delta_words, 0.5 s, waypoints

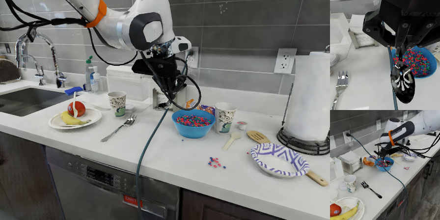R 27 222 662, 19 94 29, 83 0 -55, 9. Camera 385, 0 39 92, 100 0 0

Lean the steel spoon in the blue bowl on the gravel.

R right 89 down 46 away 42 tipnear 1 close 9
